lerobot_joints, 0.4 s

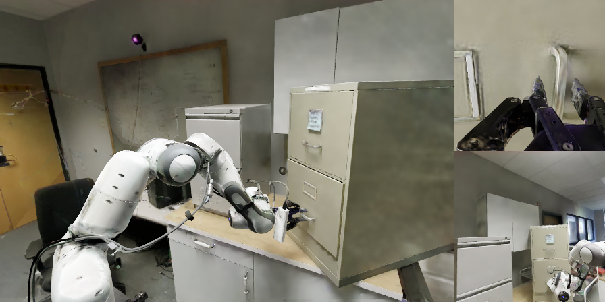R joints -22 32 0 -106 -151 137 71, 728 -346 222, 75 -65 -15, -11 10 -99, 38. Camera -180 -548 744, 81 53 -24, 54 -84 -4
{"j1.pos": -21.8, "j2.pos": 32.2, "j3.pos": 0.5, "j4.pos": -105.9, "j5.pos": -150.9, "j6.pos": 137.0, "j7.pos": 70.8, "grip.pos": 44}

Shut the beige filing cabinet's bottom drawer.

{"j1.pos": -22.0, "j2.pos": 32.5, "j3.pos": 0.4, "j4.pos": -105.1, "j5.pos": -151.1, "j6.pos": 138.9, "j7.pos": 70.4, "grip.pos": 0}
